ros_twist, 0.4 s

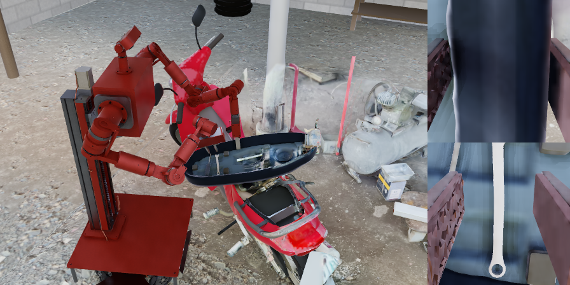R 363 85 762, 15 51 -84, 96 14 26, 32. L 481 216 714, 12 0 -99, -9 100 -1, 41. Camera 548 -1556 1937, -9 82 -56, 99 11 0

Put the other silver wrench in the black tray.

right_twist: {linear: {x: 0.016, y: 0.008, z: -0.050}, angular: {x: -0.03, y: -0.01, z: -0.01}}
right_gripper: {position: 0.032}
left_twist: {linear: {x: 0.000, y: 0.000, z: 0.000}, angular: {x: 0.00, y: 0.00, z: 0.00}}
left_gripper: {position: 0.000}
